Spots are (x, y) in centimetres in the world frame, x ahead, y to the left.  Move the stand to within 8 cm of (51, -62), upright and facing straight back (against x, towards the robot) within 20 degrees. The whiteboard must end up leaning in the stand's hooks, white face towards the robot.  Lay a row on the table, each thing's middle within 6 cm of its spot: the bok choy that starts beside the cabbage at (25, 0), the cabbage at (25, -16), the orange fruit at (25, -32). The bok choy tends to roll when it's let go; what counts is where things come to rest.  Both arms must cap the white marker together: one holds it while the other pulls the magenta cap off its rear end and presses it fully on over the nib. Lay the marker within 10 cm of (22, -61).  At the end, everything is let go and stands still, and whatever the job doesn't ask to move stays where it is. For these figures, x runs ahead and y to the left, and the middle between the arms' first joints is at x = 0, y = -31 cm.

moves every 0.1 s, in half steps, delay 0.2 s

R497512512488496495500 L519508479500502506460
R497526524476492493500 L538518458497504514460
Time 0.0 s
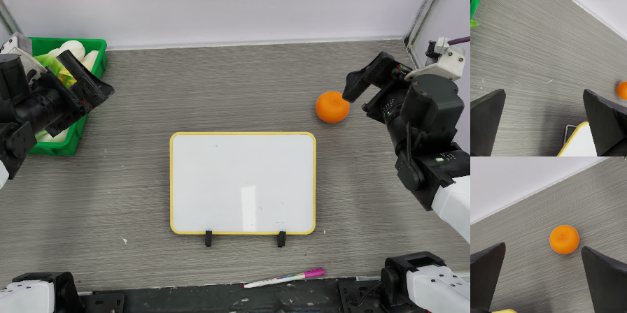C557 R564624372505517598590542489090 L428626369509544590581445519089

R495526528474490493500 L543518452499506514461
R494514532474488491500 L543516446499504518489
R495510528477488489500 L537518446501502522493
R495500528479486489500 L543528438497502526500
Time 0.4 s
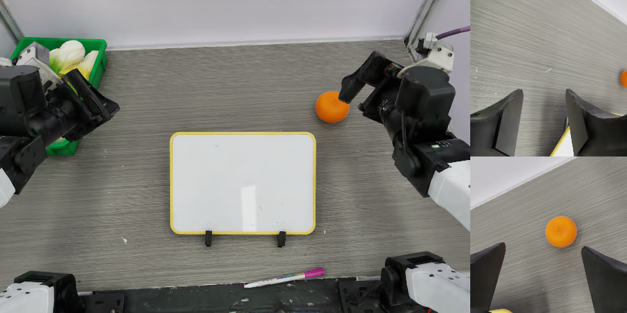C557 R564630375503529596591539486090 L434628364511545589584448516044

R497496524484488491500 L529522451497500520500
R499506522480488491500 L520522455497496522500
R497508522479488489500 L520524453499494522500
R496508530477486489500 L537532440497498524500
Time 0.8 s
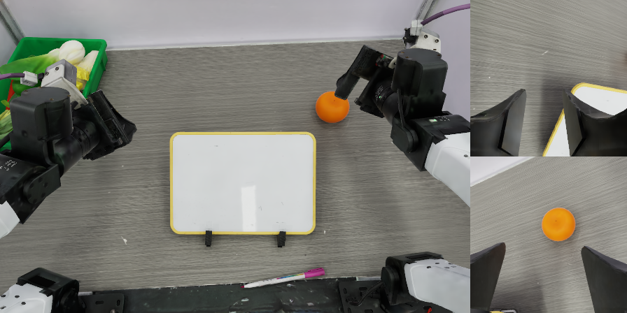C557 R563633378499540591593534486090 L444631355512546588589456511041

R497502524482490491500 L524522453499496518500
R499506522482490491500 L516522457499490518500
R499508522480488491500 L516526455499488518500
R498508530477486489500 L533532442499492522500
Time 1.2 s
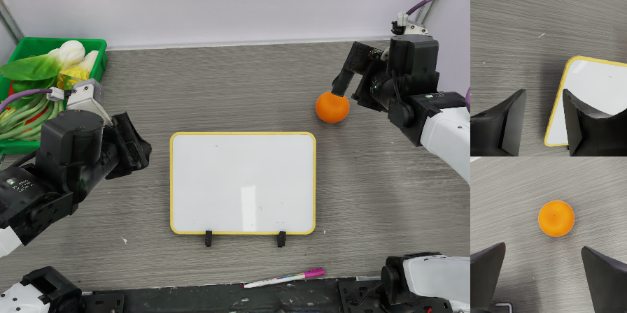C557 R562637381496553585595528487090 L452634346511548587594466507041

R501504524482490491500 L518528457499492518500
R501506522480490491500 L510530460499486518500
R501510520479488489500 L510532460501484516500
R500510530475486489500 L527538445499490518500
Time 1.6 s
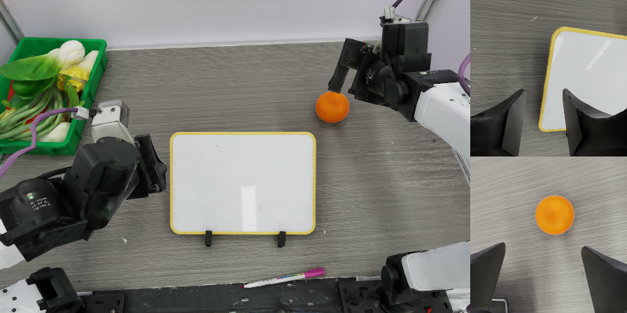C557 R562640385495561579596524488090 L460637338512549586596473502041

R501506522480488491500 L518526461501490514500
R503512518478490491500 L512524467503486512500
R501512516478488491500 L518518465505486510500
R501512526475488489500 L534516454507490510500
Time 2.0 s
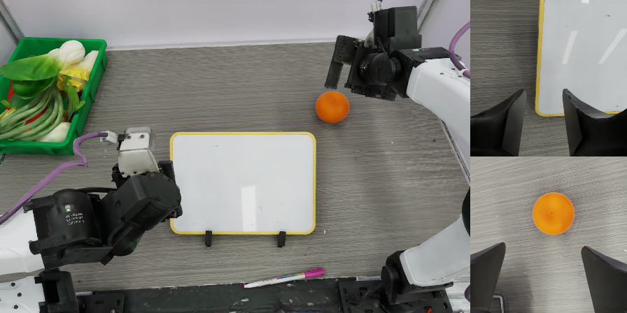C557 R561643388494571571598519490090 L466645330509553585599483501041

R501510520480490491500 L528504467508490506500
R501514514478488491500 L526504471510488505500
R501516512476488491500 L528502469510488505500
R499516522472486491500 L540510456510492509500
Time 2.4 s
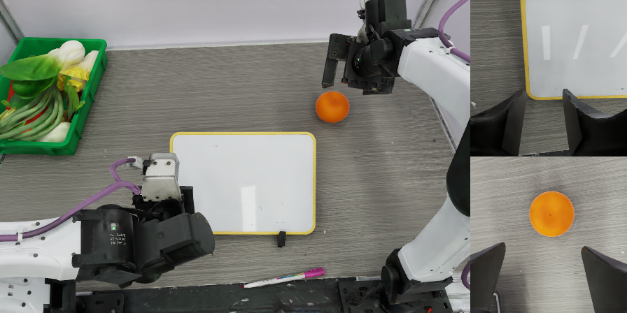C557 R561646392494579561599513493090 L472651321505554584600490501041

R499512518478488493500 L530506467510494507500
R500520508476488493500 L526506469510492507500
R500522502474488491500 L526502471510492505500
R500518508476488491500 L534504470510496509500
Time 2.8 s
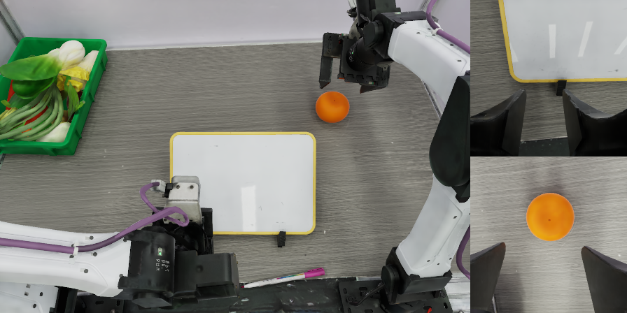C557 R561650395494586551599509496090 L479656314503555584600494500041

R499518510478488493500 L532506470510498509500
R502514498482490493500 L515496485510496507500
R502514496482490493500 L504486496510496503500
R500514498484490495500 L498480506510496503500
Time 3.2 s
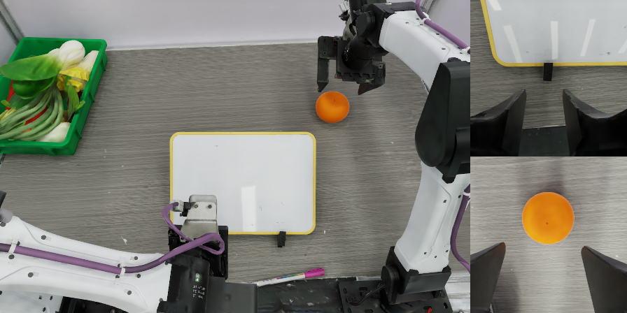C557 R561653398495590543600506498090 L485660308502555584600498500041

R502516502484492495500 L496478508510498503500
R500518500486492495500 L496478508510498503500
R500516498486492495500 L498478508510500505500
R500510498488492495500 L498478508510500505500
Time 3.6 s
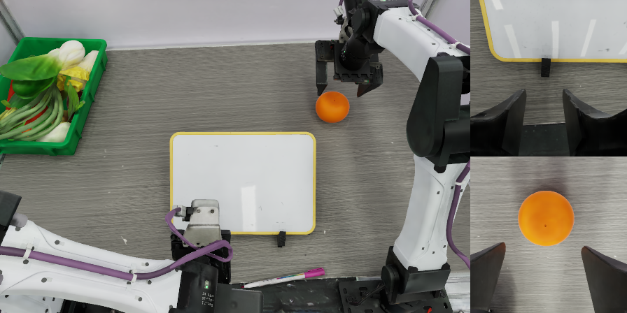C557 R561656398496593536600504501090 L485661307500554584600497501041

R500508502488492495500 L498482508508500504500
R500508500488492495500 L496488508506500504500
R500504498492494496500 L496496504
R498500496494494496500
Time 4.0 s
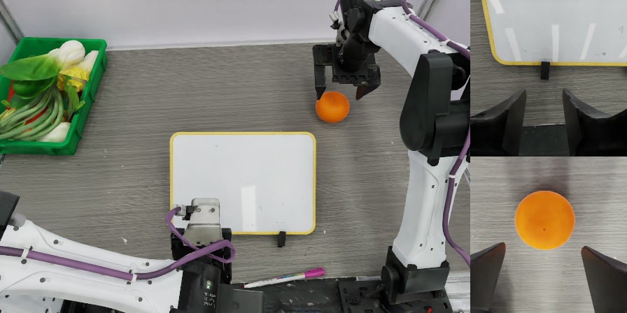C557 R561659398497595531600503502090 L485658308500552585600498501041

R498494496496496498500
R498492498
R498492498
R498494500
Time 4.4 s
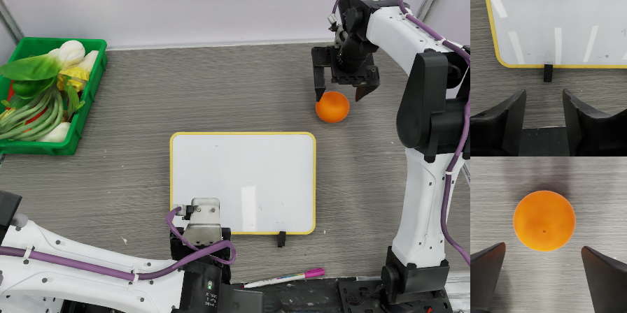C557 R561660398497596528600502503090 L485658308499551586600500501041

R498496500
hold
hold
hold
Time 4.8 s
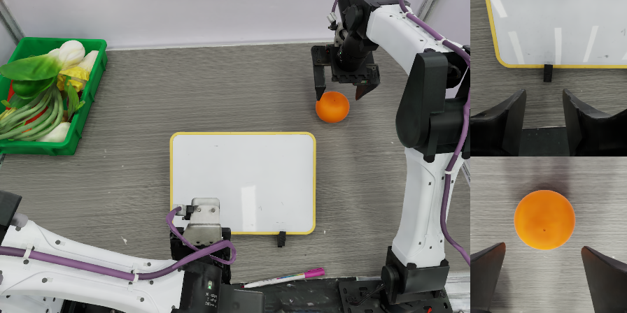C557 R561660398497596528600502504090 L485658308499551586600500501041

hold
hold
hold
R500522500 L503522510
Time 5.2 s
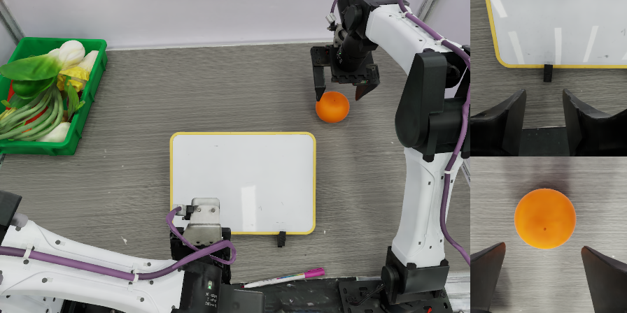C557 R561660398497596527600502505090 L485658308499551586600500501041

R502546500 L505544520
R502564504 L506562530
R502576504 L498576538
R501572510 L498568536
R501570512 L500556532
R501550510 L501544528
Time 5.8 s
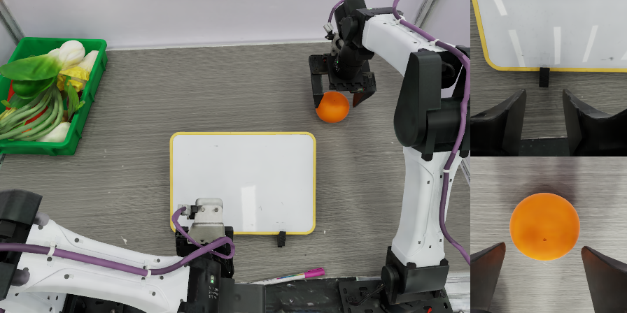C557 R561667398497597526600502505090 L486665311499551586600499502041

R502532508 L497540528
R502516504 L493530520
R502510500 L491522514
R502512498502500500460 L490514507500502504460
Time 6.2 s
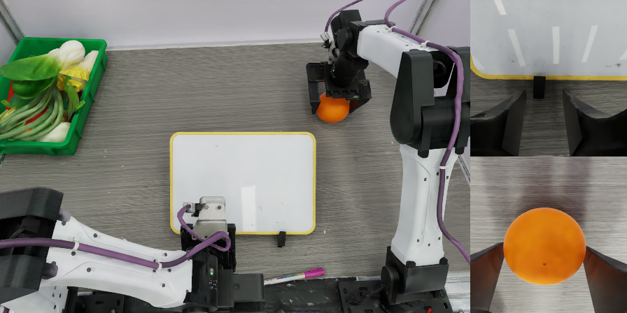C557 R561673399497596527600502505090 L487671315500551586600498502041

R502512496500500500460 L486512507500500504460
R502510494500500500460 L484512507500500506473
R504508494500500500460 L484512507500500504487
R504508494500500500460 L486512505500498504487
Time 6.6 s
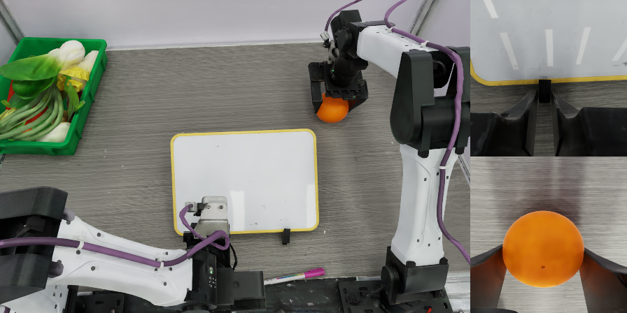C557 R561673400497596528600502505077 L488671315501551586600498500014

R502508494498500500460 L486512503498498502487
R502478494 L488506499
R502448492 L488500499
R504440492 L488498497
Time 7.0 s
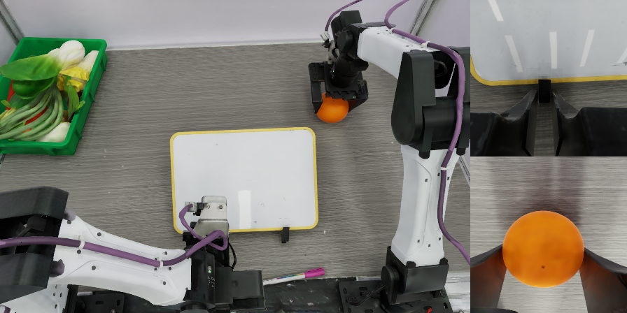C557 R561673400497596529600502505077 L487671316501549587600498500014

R517426475 L490494495
R530418461 L492490496
R541410444 L492486496
R554408431 L494486496
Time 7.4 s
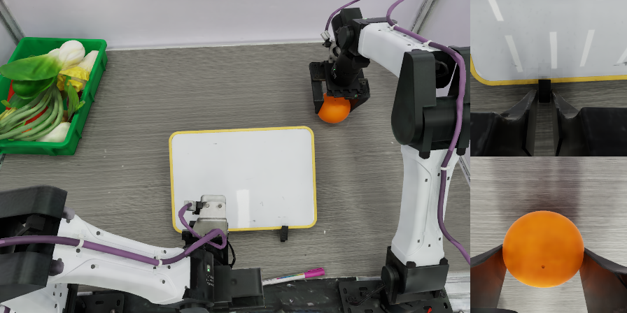C557 R561671398497597525600501506077 L487671317500549587600499500014

R558416429508502500490 L496486494
R556434425 L496486494
R539454446 L498488496
R537458450 L498486496
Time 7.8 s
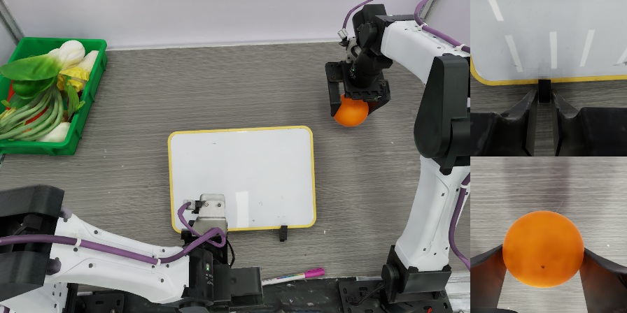C557 R570662386498597525600500505077 L486671317500550586600499501014

R539456450506498502490 L500486496
R548454432506498502490 L500488496
R539452452508498502490 L504490498
R539450452508498502490 L506492500
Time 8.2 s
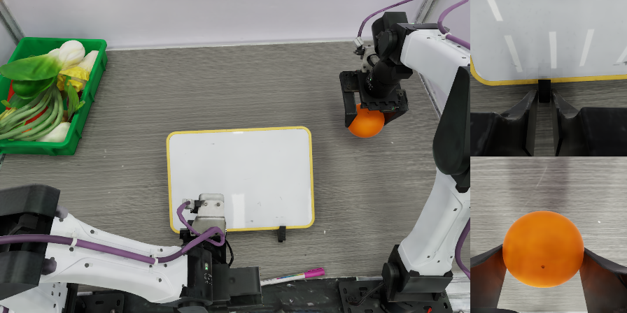C557 R575661378498597524600500505077 L485671316499551586600500501014

R537454448506496502490 L510494501
R542462432 L512494501
R537462442 L512494501
R529462451 L510494501
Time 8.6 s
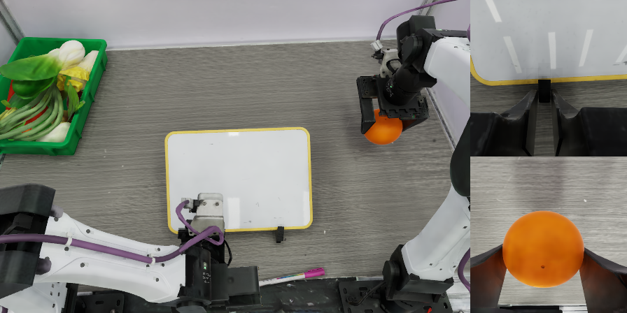C557 R582657370498597526600501505077 L485670316499552585600501500013

R520466459 L510496501
R518472457 L510496501
R518472461 L508496500
R516472467 L508496502
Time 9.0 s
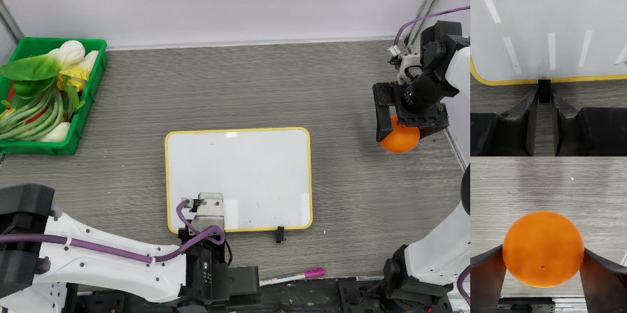C557 R588654363498596527600500505077 L485670316499552585600501501013

R509474472 L506496502
R507476474 L506496502
R507478474 L506496502
R507478474 L506496502
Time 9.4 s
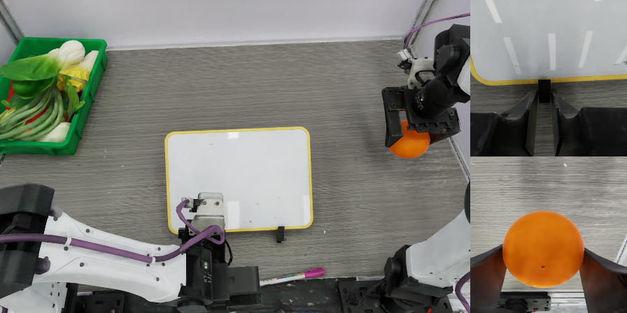C557 R591653359498596527600500505077 L485670316499553585600501501013

R507476474 L506496502
R503478480 L506496502
R499478486 L506496502
R497482490 L506496502
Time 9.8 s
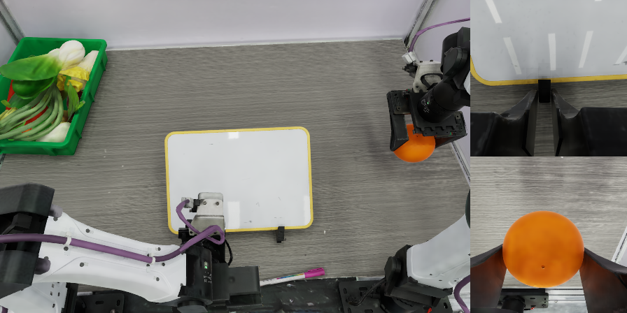C557 R592652357498596527600500506077 L485670316499553585600501501013

R496482492 L504498502
R496482492
R496482492
R496482494
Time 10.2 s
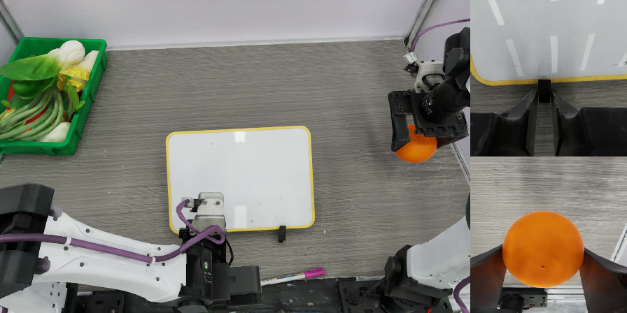C557 R593652356498596527600500506077 L486670316500552585600499501013

R498486498
R498490500
R502494504
R502494506
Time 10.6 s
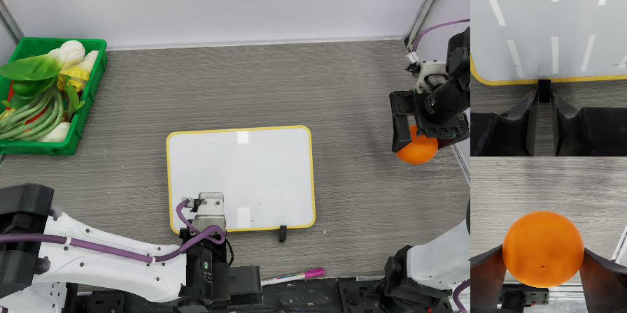C557 R592650354497596527600502506077 L486670316500552585600499501013

R502494508
R502494508
R502496506
R502498504
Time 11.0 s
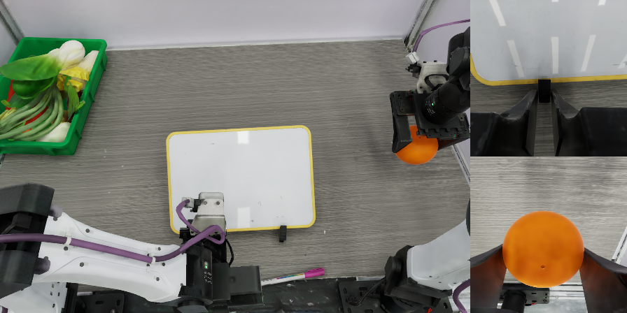C557 R592650355496596527600502506077 L486670316500552585600499501013

hold
hold
L513498527504500502490
L529496552504502502490
L535496560
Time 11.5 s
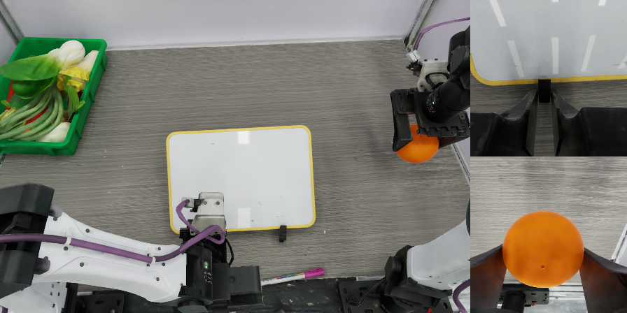C557 R592650355497596527600502506077 L486670316500552585600499501013

L544494572504504502490
L550496573502506504490
L558496577502508504490
L564498581500508502490
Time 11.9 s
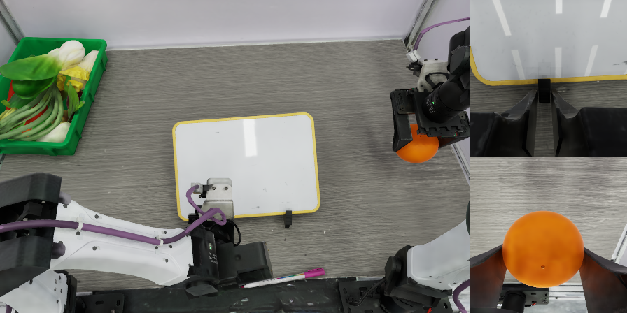C557 R592650355497596527600502506077 L490669326498550587600500502013

L566498581498510502490
L568500580498512500490
L572500578496514498490
L574502576494514496490
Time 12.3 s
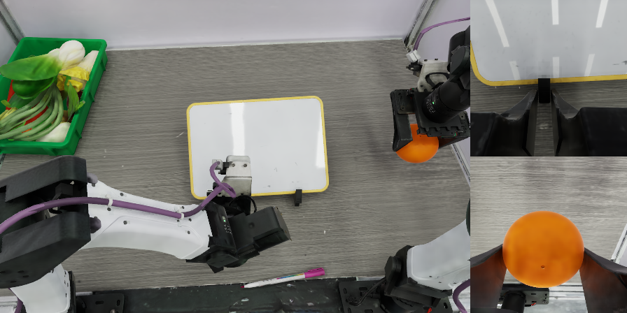C557 R592650355497596527600502506077 L496668337496547588600503503013

L576502576494514496490
L580502576492516494490
L580504576492516494490
L580504574492516494490
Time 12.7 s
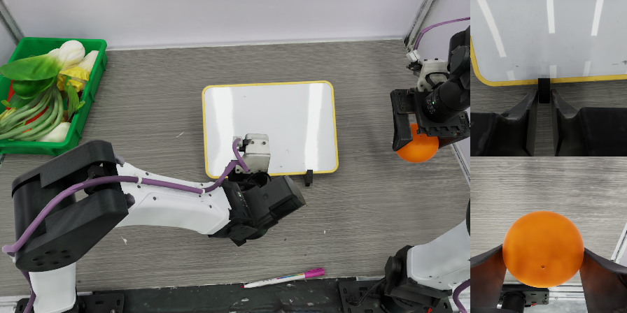C557 R592650355497596528600502506077 L504668349495546589600506502013

L582506574492516494490
L582506574492518492490
L580506574492518492490
L580506574492518494490
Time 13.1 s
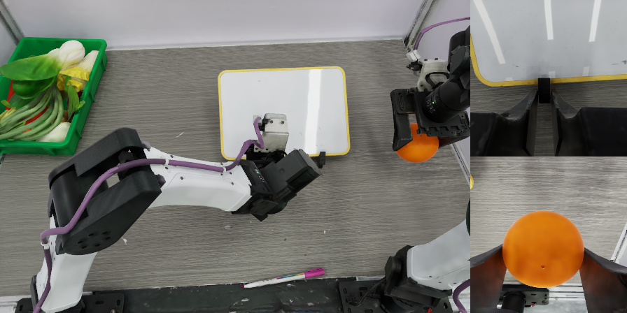C557 R592650355497596528600502506077 L514667362495545589600507502013

L584506574492518494490
L583506570492518494490
L581506568490518495490
L579506568490518495490
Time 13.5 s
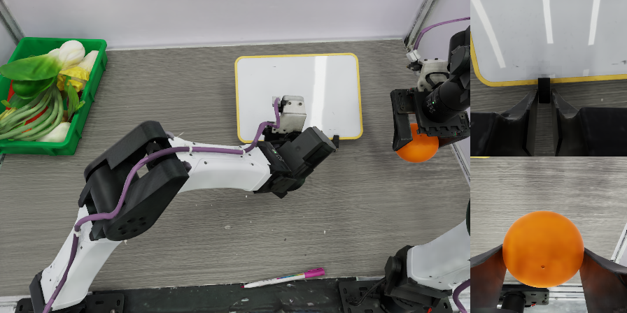C557 R592650355497596528600502506077 L522667373497543590600506501013

L577506570490518495490
L556508547490518495490
L550508541490518497490
L546510534490518497490
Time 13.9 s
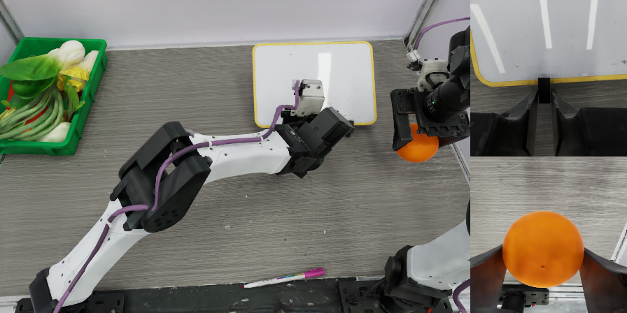C557 R592650355497596528600502506077 L532667384498543590600506500013

L554510539490518495490
L548514537490516495490
L541512530488516497490
L533512522488516497490
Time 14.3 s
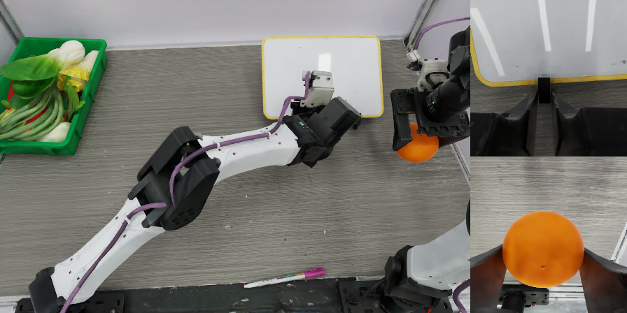C557 R592650355497596528600502506077 L537667390498542591600507499013

L525518513488516497490
L520526507488516497490
L520532505488516495490
L520536507488516495490
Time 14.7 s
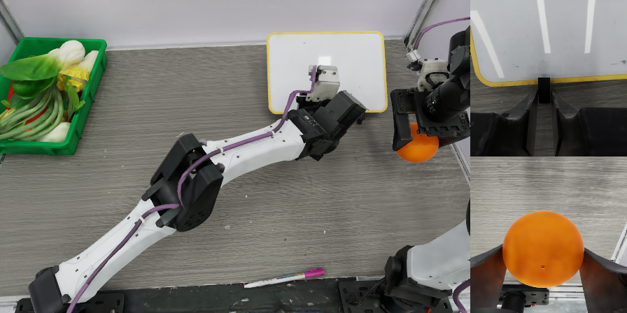C557 R592650355497596528600502506077 L540667393498542591600507499013

L522542507488516495490
L522542507488516495490
L520540505488516497490
L518536505488516497490
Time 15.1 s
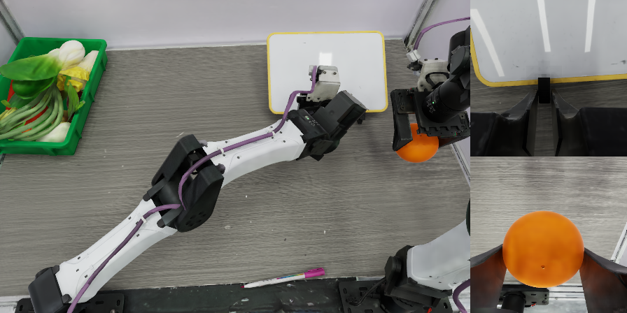C557 R592650355497596528600502506077 L540667393498541591600507499013

L516536503488518497490
L516534503488518497490
L516534503486518497490
L516532501486516497490
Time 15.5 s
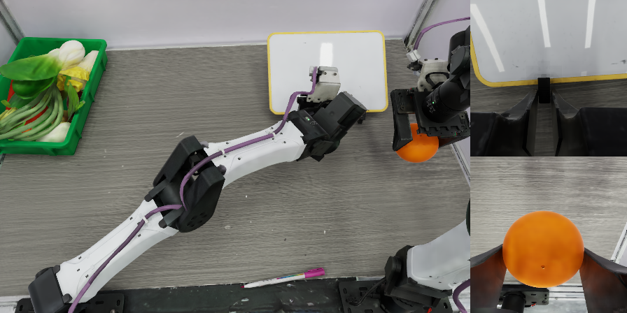C557 R592650355497596528600502506077 L541668394498541591600507499013

L516530497486516497490
L518528493488514497490
L519524489490512497490
L517522487492510498490
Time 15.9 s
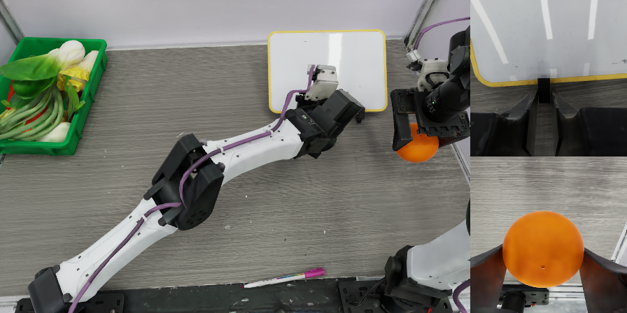C557 R592650355497596528600502506077 L540669396501543590600506496013

L515516487494508498490
L513512487494506500490
L511508489496504500490
L507504490
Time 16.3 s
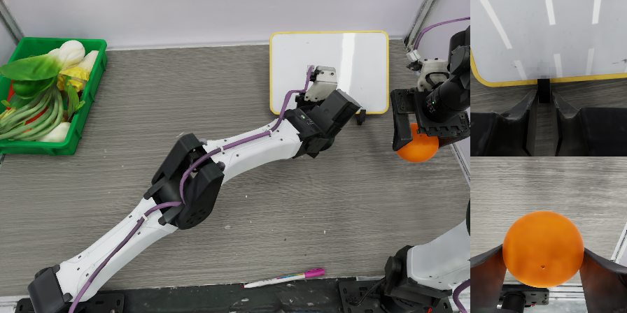C557 R592650355497596528600502506077 L541671396504545589600505494013

L504504492
L502504494
L502504496
L502502496
L502502496
L500504496
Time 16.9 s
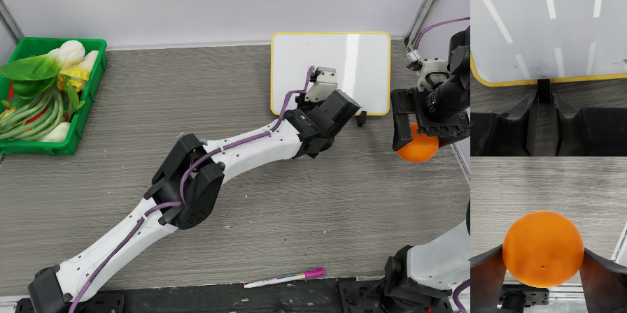C557 R592650355497596528600502506077 L541672395504545589600505493013

L500502496
L500504496
L500502496
L500502496
L500502496
L500502496498500500528
L500502496498500500528
L500502496500500500525
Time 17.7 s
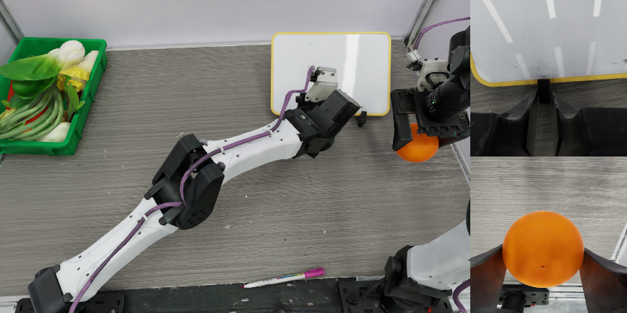C557 R592650355497596528600502506077 L542672395504546589600505493013

L492492506506496502500
L487488513508494502500
L485486515508494502500
L489480515508494500500
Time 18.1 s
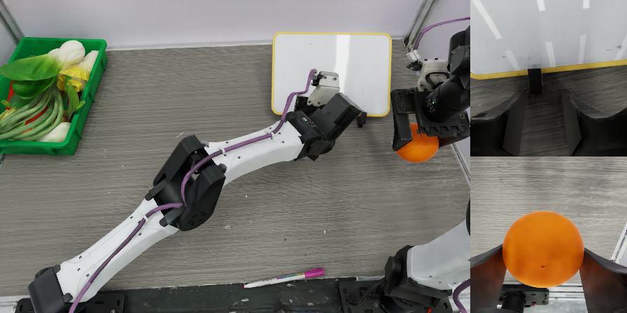C557 R592650355497596528600502506077 L543675393508550586599504489040

L492454502508494500500
L493428486506496500500
L495418480
L481396475
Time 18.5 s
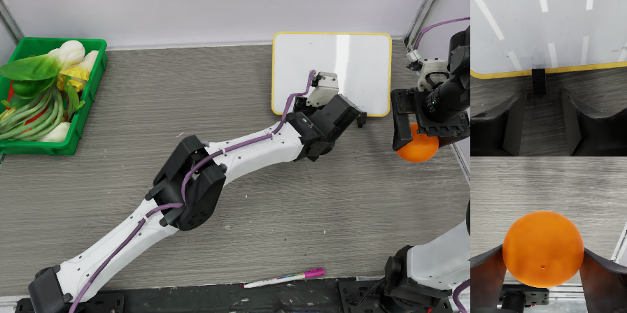C557 R592650355497596528600502506077 L542674393505548587599505491040

L473376473
L461372472
L442384489504500494500
L428406502
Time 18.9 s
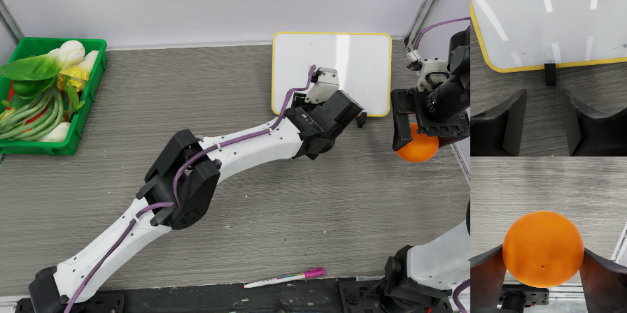C557 R592650355497596528600502506077 L539666390504548587599507491040

L415432512502502496500
L435446525
L434446533502504494500
L436442531502506492500
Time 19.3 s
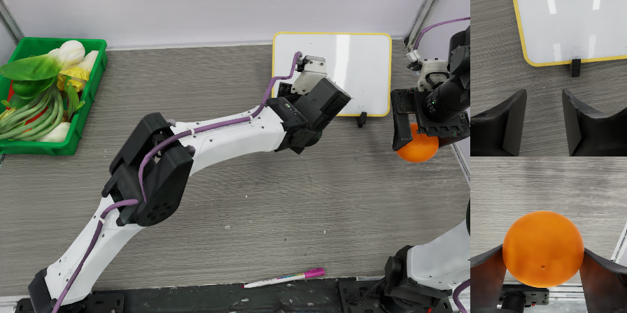C557 R592650355497596528600502506077 L527657388502549587599509493040

L427440522500508494500
L443438521502508492500
L443434525505508490500
L441438525504510492500
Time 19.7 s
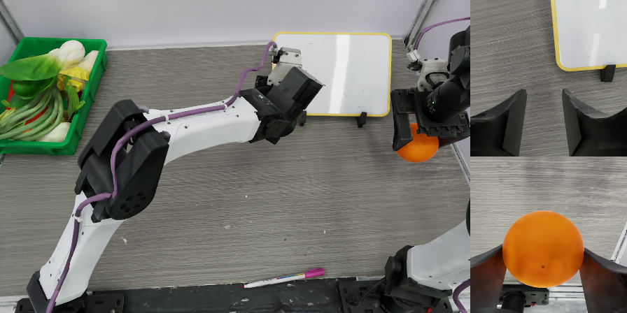C557 R592650355497596528600502506077 L517655390501550587599509493040

L427448520500510494500
L441450521502508494500
R476502497500498500490 L439446523502508494500
R454502494500494500490 L439448523502510494500
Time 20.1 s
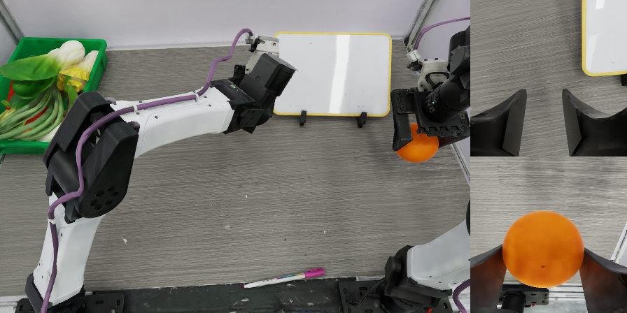C557 R592650355497596528600502506077 L506650393502551586599509492040

R434504489500490500490 L427452522502512496500
R441504487500492502490 L439454521502510496500
R435506479500494502490 L439452523504510494540
R429506476500494500490 L443452523504512494540
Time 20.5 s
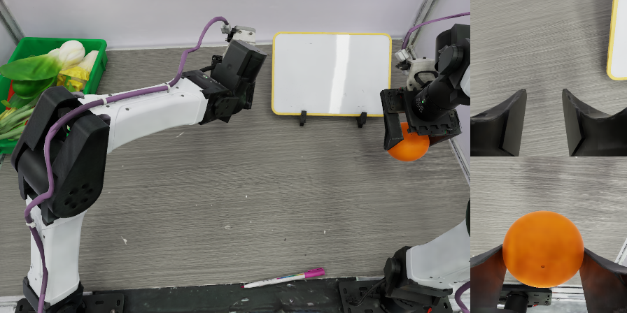C557 R585650356495596527599502512077 L492647396502552586599509492040

R413508474500492500490 L431458522502512496530
R425508476500492500490 L439458521502510496500
R429506478502496500490 L439456523502510496500
R429508478502496498490 L439458521502512496500
